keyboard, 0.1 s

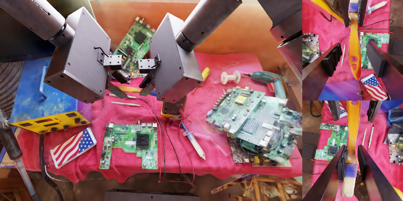R -26 331 208, -50 86 -5, -10 0 99, 17. L -84 316 205, 39 92 0, 6 -2 -100, 40. Camera 529, -2 89 46, 100 2 0

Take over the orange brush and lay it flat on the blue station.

R> x17 L> x40
